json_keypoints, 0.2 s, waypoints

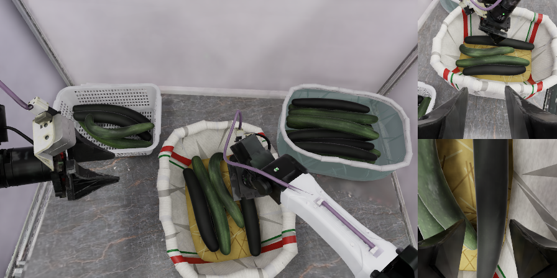R 330 -87 139, 37 12 -92, 19 -98 -5, 53. L 280 191 414, 30 -90 -31, -95 -32 2, 44. Camera 70 20 888, 49 -1 -87, 0 -100 1
{"right": {"points": [285.7, -101.2, 249.5, 322.9, -51.4, 140.5, 336.7, -123.1, 137.0]}, "left": {"points": [244.8, 299.7, 451.8, 250.0, 181.3, 414.6, 310.5, 201.5, 413.4]}}

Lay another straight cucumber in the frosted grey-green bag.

{"right": {"points": [295.7, -98.4, 216.9, 322.5, -54.5, 102.4, 336.8, -126.7, 101.8]}, "left": {"points": [244.7, 299.6, 451.7, 249.9, 181.2, 414.5, 310.4, 201.4, 413.3]}}
